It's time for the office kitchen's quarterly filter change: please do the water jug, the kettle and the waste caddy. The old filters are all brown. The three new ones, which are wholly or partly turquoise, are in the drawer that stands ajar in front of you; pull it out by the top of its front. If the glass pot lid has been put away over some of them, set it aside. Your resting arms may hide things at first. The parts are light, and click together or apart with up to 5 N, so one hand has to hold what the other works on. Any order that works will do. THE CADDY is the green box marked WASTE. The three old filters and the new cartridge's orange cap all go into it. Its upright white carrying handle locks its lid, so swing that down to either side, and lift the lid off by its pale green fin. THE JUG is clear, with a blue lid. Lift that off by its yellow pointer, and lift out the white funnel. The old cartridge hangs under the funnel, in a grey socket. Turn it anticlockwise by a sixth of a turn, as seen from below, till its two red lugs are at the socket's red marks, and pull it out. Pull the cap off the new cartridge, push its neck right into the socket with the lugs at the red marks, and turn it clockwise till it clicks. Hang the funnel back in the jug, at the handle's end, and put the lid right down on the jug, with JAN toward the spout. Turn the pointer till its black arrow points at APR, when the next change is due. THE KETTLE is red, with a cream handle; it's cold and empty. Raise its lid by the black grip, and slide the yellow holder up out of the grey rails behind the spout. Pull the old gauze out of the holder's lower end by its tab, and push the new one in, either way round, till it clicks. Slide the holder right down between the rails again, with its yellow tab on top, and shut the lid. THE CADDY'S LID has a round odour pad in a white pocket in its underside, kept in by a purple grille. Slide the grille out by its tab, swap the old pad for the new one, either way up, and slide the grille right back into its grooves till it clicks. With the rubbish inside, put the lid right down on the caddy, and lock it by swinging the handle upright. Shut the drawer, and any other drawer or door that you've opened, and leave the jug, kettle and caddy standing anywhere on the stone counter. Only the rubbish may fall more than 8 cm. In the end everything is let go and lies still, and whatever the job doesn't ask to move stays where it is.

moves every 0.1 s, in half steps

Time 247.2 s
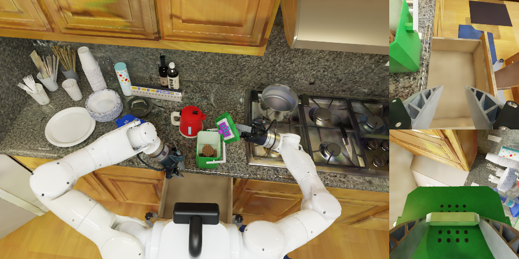C557 R539713393405472515481589542064e615717305 L491754354552584486488491401030e397672313

R502496501518498481490 L471540464495502507500
R498502499520498475490 L466544460495502507500
R501496503516500485490 L474534467496500505500
R502498501517498483490 L473532464
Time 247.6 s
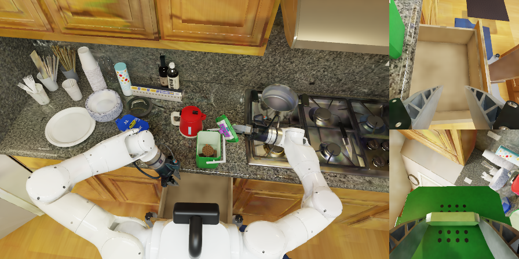C557 R539713392402485510492585552064e615714307 L486761347548586483487488402030e394674310

R500506500520498473490e501468509 L466538458
R500498500515500482490e502470505 L476528466
R503504499515500482490 L478526466
R499516497520498473490 L468534459
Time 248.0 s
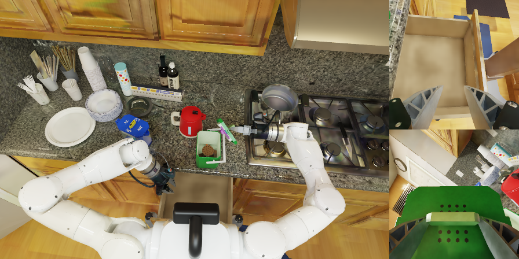C557 R538715392400500508505578562064e615709308 L480767340548586484487488402030e388680302

R499510497524496470490 L465538449
R500508496524496470490 L467536450
R501512498526494471490 L470532453499498497500
R501514498526492471490 L473530456
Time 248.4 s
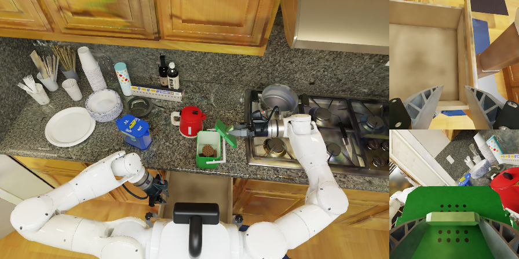C557 R538719392402520506518564575064e615705309 L472775331548586483487488402030e382693290

R500514500523492472490 L477528458500498494500
R500514500525490473490 L478528460500498494500
R499514497525488473490 L484524462500496494500
R499514497522486474490 L483522464500496496500
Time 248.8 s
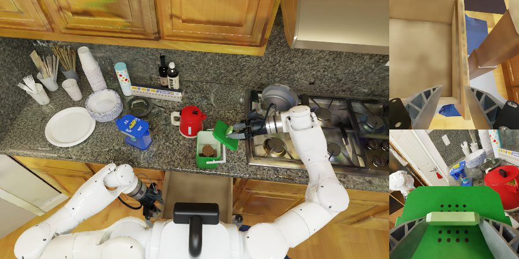C557 R539723391408539504523546586064e614701311 L467781323550585485488489401030e382712274

R499516497522484474490 L483520464500496496500
R500518500525486473490e494468511 L481522465500498496500
R504516501525486473490e495466507 L482522468e511504440
R504520500523484472490 L483520470500496496500e508488450
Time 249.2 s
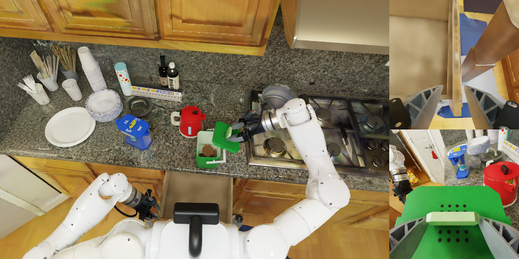C557 R539727391417556502520526594064e613696313 L463784318552584486488491401030e385718261

R502518501522484474490 L484518469
R500518500522482474490 L486518469
R502514501519484477490 L488514474
R500510500513488483490 L490512479499500497500e503478475
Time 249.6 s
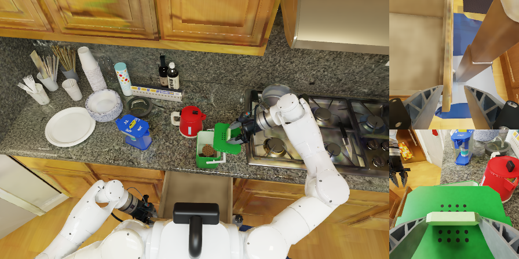C557 R539731391427569502512510599064e611692314 L460787313554583487489491401030e387718253

R500508500510492489490 L491510484e498470482
R500506500507496494490e500478496 L492508486
R502504501507496494490e500476496 L494506487
R508508503506496489490 L493508489501498498500
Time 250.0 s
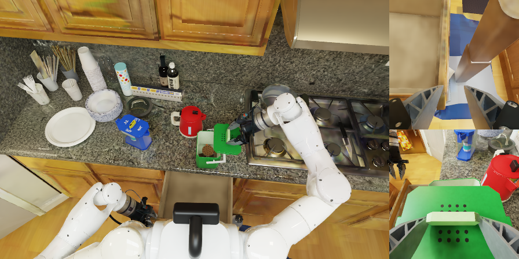C557 R539732391431573502508505600064e611689314 L459789311554583487489491401030e387714251

R503508503508494490490 L492508486e502476484
R499506502507494492490 L492508486e497470490
R502504501506496496490 L495508485
R501500503 L499504491
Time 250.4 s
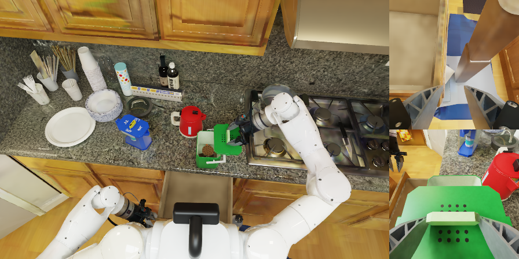C557 R539733391434575502504501600064e610688315 L458790309555583487490492401030e387711249

Re500488496
Re500488496
R503502503
hold
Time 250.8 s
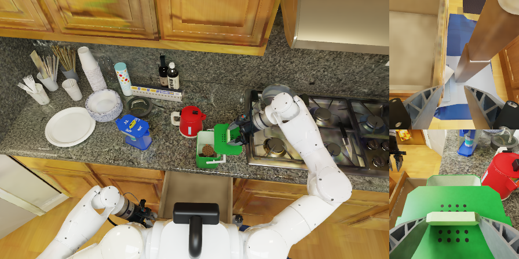C557 R540733391435576503505501600064e610687314 L458790309555583487490491401030e387711249

hold
hold
hold
hold
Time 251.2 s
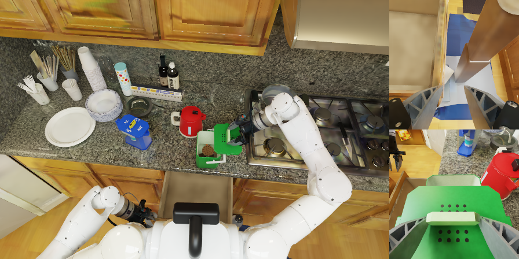C557 R540733391435576503505500600064e610687314 L458790309555583487490491401030e387711248

hold
R478502501 L505508493500500500470
R457506501499500497490 L507516486500500500470
R447508500 L515530482498500499484
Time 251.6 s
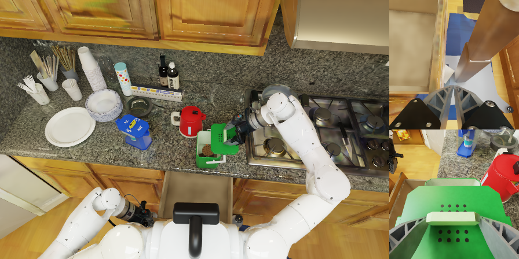C557 R535734392435576503505501600064e609686316 L459792308555583488490492401000e387711248

R448508498 L519542483
R453508500 L519540494499496497500e487486525
R453508500 L519534505497492497500e487488529
R458510499501498498490 L512522515497490497500
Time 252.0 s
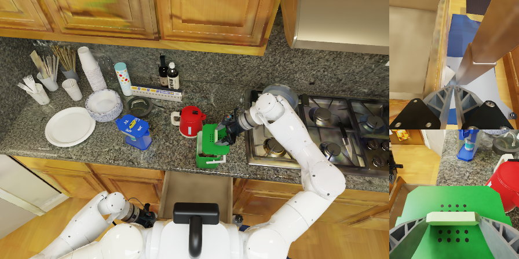C557 R525735392436576503505500600064e607686319 L463800308557582490494492401000e386709252

R462512499 L507508528498486493500
R468516499 L503502544501478492500
R475520499 L500502558503474492500
R485524499 L500500564502468490500
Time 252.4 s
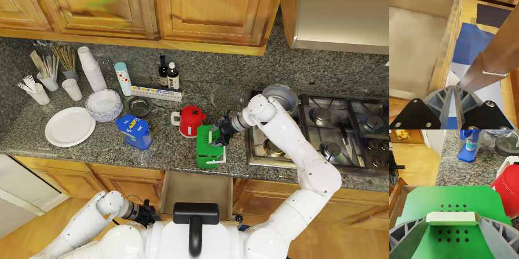C557 R520739392436577503504500600064e605687321 L465799316563577498508491401000e386711252

R492526497e497500501 L499498566500464487500
R496526499e500500500 L500498568502462488500
R501526498 L500498568502462488500e504508495
R500520500 L499500566502462488500e503508497
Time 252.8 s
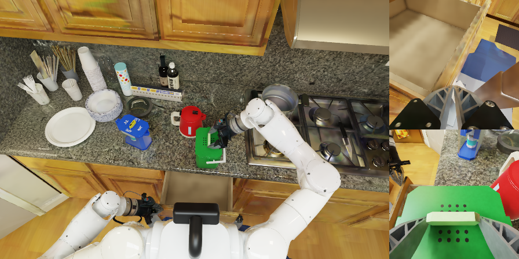C557 R519743392436577503504500600064e605687321 L466798329569571517533490406000e387714250

R501518498 L499506561500464487500
R503518499 L501508560500464487500
R503516499 L501506562500462487500
R503512499 L501506562500462487500
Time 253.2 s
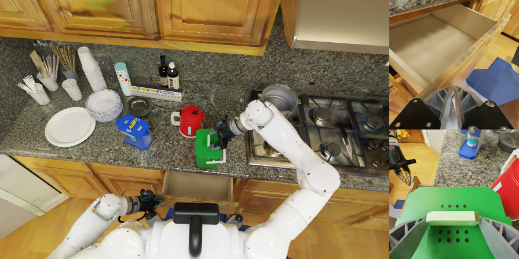C557 R519745392436576502504500600064e605688321 L467799341569564535555486418000e389718249

R502510501 L501506562501464485500
R502506501 L501508560501464485500
R502506501 L501508560500464487500
R502506501 L503506556500466487500e516534497
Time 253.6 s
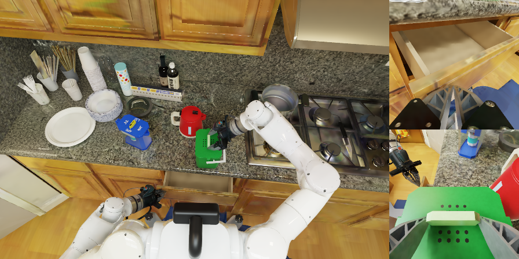C557 R518746392436576502504500600064e605689321 L468801353563558552572479434000e393726247

R502506501 L503504556503466486500e517536500
R502504501 L503506550502470488500
R502504501 L504506546500472487500
R502504501 L504504546502474490500
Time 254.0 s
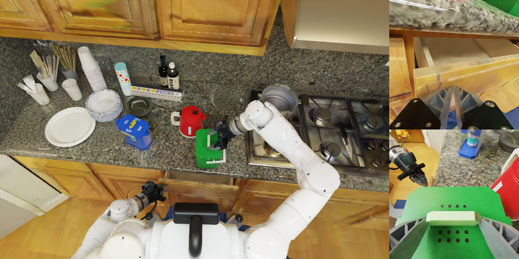C557 R518746392436576502504500600064e605689321 L468802362555552565583473451000e397733246

L503504544502474490500
L504500540500486494500
L504498536
L502496535
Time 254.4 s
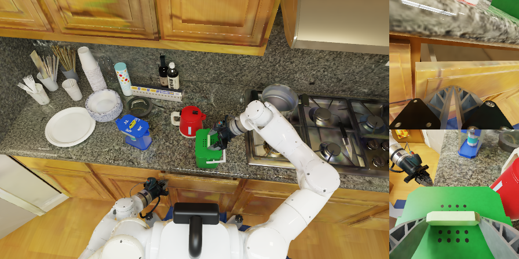C557 R519746392436576502504500600064e605689321 L469803369552551569586470458000e401740247

L500496530
L499496525503498499500
L501498522
L499498519
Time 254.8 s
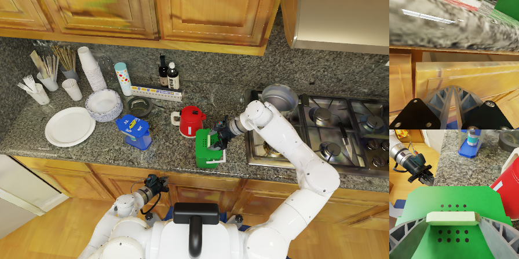C557 R519746392436577502504500600064e605689321 L469803373551550570586470458000e401743250

L499498515
L501498515
L500498517
L500498513
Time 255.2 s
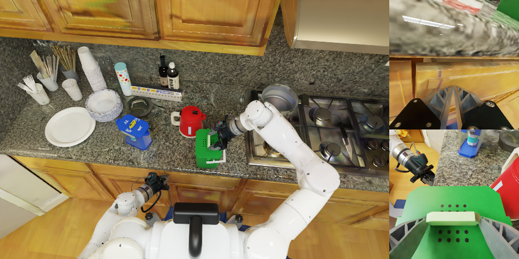C557 R519746392436577502504500600064e605689321 L470803375551550570586470458000e402744252

L499498508
L499500504
hold
hold
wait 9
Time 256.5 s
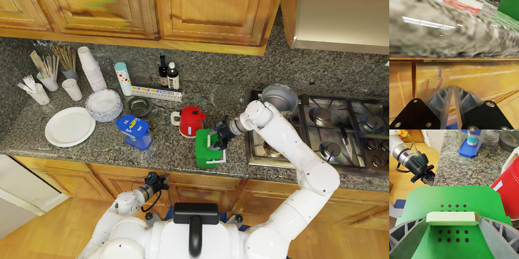C557 R519746392436577502504500600064e605689321 L470803376551550570586470458000e402744252

R501500498501500498515 L497494486
R501500498501500498515 L496490471
R515478499500500500512 L497488456
R531454497 L496488452
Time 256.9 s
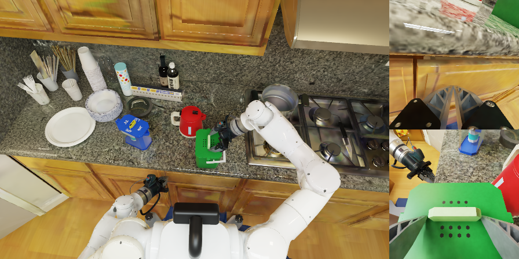C557 R521745391437578502504501600077e606688321 L469800371551549571586470458000e401740248

R549442501502500507500 L497480456
R555446501504498512500 L498474459
R548458503504500512500 L499474468
R551482502502500518500 L498476470
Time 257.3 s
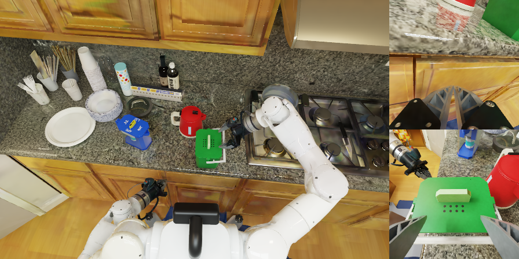C557 R532738391432573502504500600077e610688316 L468794365551549571586471458000e400734241

R556500497502500524500 L498474470
R568516500499504525500 L499472468e494462476
R556526497501502526500 L501486479e494474487
R548538496501500526500 L502500490
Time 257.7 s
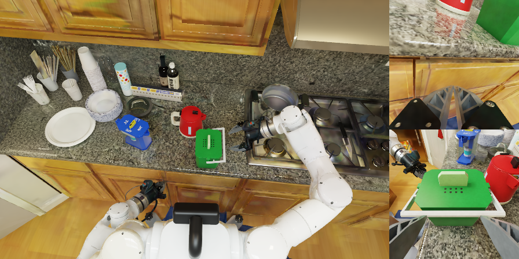C557 R544743391420560503504500600077e614694311 L468790361551549571586470458000e400729238

R542538496500500523500 L501502496
R515538499501502522500 L501502496
R491542501501500520500 L501502496
R470532502501498513500
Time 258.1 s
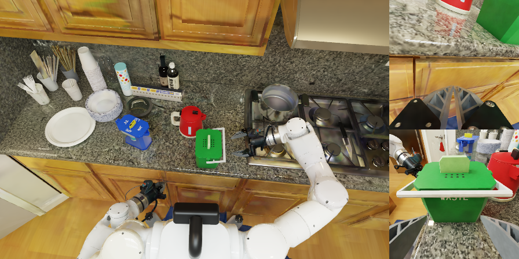C557 R547752391413549503504501600077e614700311 L468790360551549570586470458000e399729238

R458516504502500507500
R451504501
R451504499
R464480500
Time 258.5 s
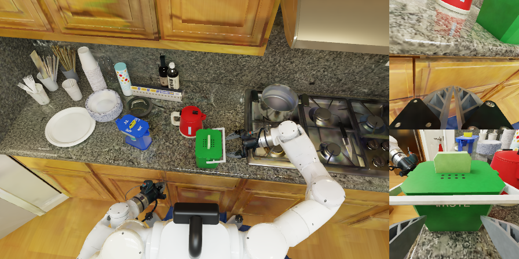C557 R539755391412547504505501600077e614702312 L468790360551550570586470458000e399729238

R477456498
R480442503
R478442502
R471446502
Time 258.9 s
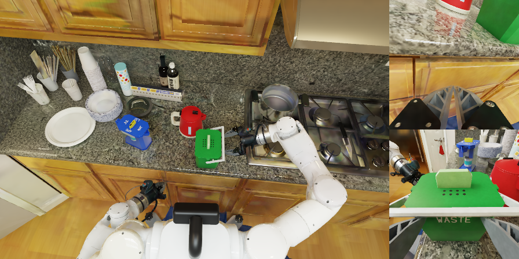C557 R535748391412548504505502600077e614700312 L468790360551550570586470458000e399729238

R467446503
R461450503
R457454501
R470468500
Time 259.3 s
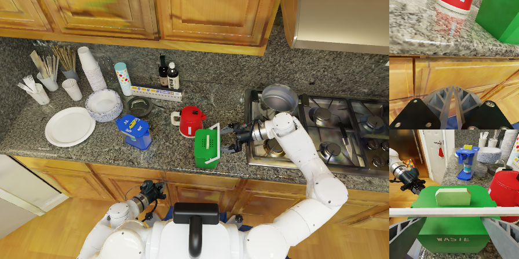C557 R530742391412548504505501600077e613698312 L468790360551550570586470458000e399729238

R472472500
R468474501
R464472500
R477478498
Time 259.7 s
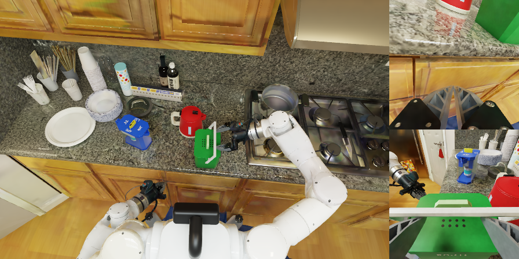C557 R525740392412548504505501600077e613697313 L468790360551550570586470458000e399729238

R481482499
R478482501
R477482500
R479482499
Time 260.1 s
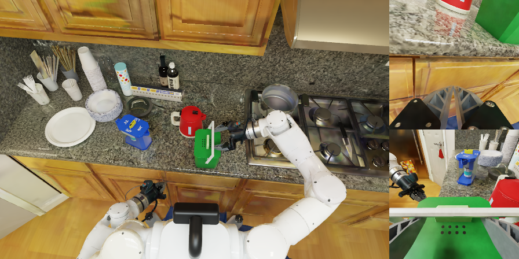C557 R522739392412548504505501600077e612697314 L468790360551550570586470458000e399729238

R479482499
R477482498
R484482498
R490484498
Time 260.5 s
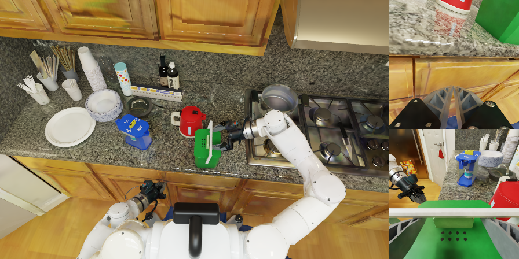C557 R520739392412548504505501600077e612697314 L468790360551550570586470458000e399729238

R492484499
R492484499
R492484499
R496490500
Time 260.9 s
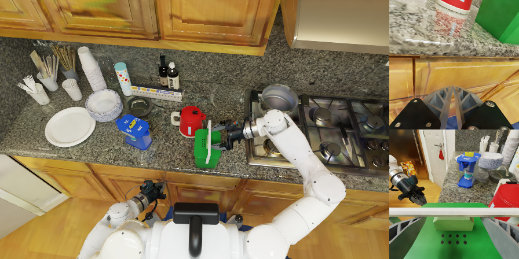C557 R520737392412547504505500600077e612697315 L468790360551550570586470458000e399729238

R498494499
R498496499
hold
hold
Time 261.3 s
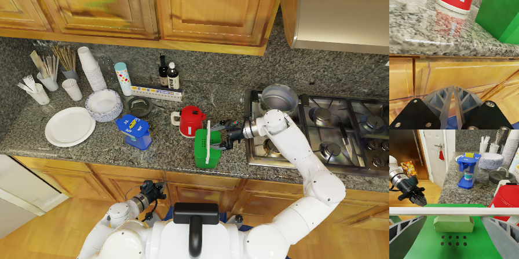C557 R519737392412547504504500600077e612697315 L468790360551550570586470458000e399729238

hold
hold
R513494500 L500500500500500500540
R526488499 L500500500500500500540
R535486502 L500500500500500500540
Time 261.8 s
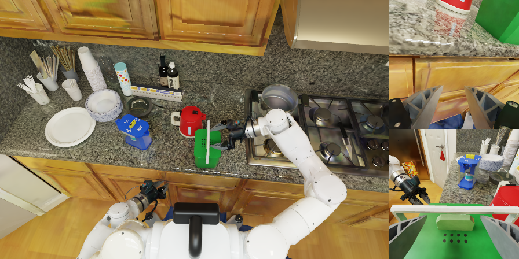C557 R522735391411546503504500600077e612696314 L468790360551550570586470458037e399729238

R537488503 L500500500500500500540
R523496502 L500500500500500500534
R518498502 L500500500500500500519
R521498501 L500500500500500500506
